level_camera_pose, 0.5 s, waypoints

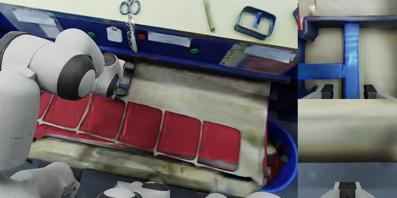R -53 1049 -148, 0 100 3, 98 1 -19, 0. L -170 989 374, -1 100 -1, 27 1 96, 38. Camera 1015, 0 96 28, 100 0 0
R487762213500600503598501481000 L458747343499600499527501596038

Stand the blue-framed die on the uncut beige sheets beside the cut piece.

R487762213500600503598500482000 L458749344500600500527500596039
